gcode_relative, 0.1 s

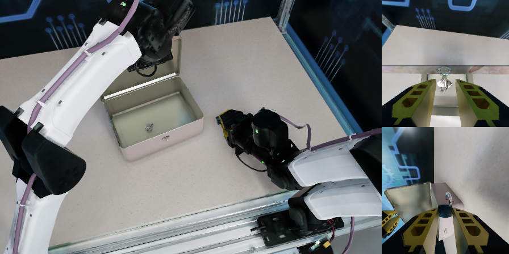R 289 -192 80, 87 32 -37, -33 -16 -93, 23. L 407 -7 245, 66 16 -73, 22 -98 -2, 34. Camera -103 -8 702, 53 -13 -84, -23 -97 0

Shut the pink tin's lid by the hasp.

T1 G91 G1 X0.0 Y0.0 Z0.0 A0.0 B0.0 C0.0 S0.0
T2 G91 G1 X0.0 Y0.0 Z0.0 A0.0 B0.0 C0.0 S28.7
